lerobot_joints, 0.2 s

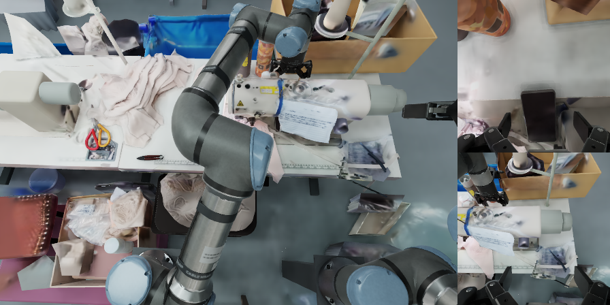R joints -71 -53 -112 -77 81 16, 376 -358 428, 49 0 -87, 1 -100 1, 88. L joints -112 -145 -40 -93 86 -21, 685 -137 106, -16 0 -99, -1 -100 1, 87. Camera 75 52 911, 37 2 -93, 4 -100 -1
{"right_j1.pos": -70.9, "right_j2.pos": -53.4, "right_j3.pos": -112.4, "right_j4.pos": -76.8, "right_j5.pos": 80.6, "right_j6.pos": 15.8, "right_grip.pos": 100, "left_j1.pos": -112.0, "left_j2.pos": -145.0, "left_j3.pos": -40.1, "left_j4.pos": -93.4, "left_j5.pos": 86.4, "left_j6.pos": -21.2, "left_grip.pos": 99}

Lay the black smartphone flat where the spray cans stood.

{"right_j1.pos": -70.9, "right_j2.pos": -53.4, "right_j3.pos": -112.4, "right_j4.pos": -76.8, "right_j5.pos": 80.6, "right_j6.pos": 15.8, "right_grip.pos": 100, "left_j1.pos": -112.9, "left_j2.pos": -144.5, "left_j3.pos": -48.6, "left_j4.pos": -85.6, "left_j5.pos": 87.3, "left_j6.pos": -23.2, "left_grip.pos": 100}
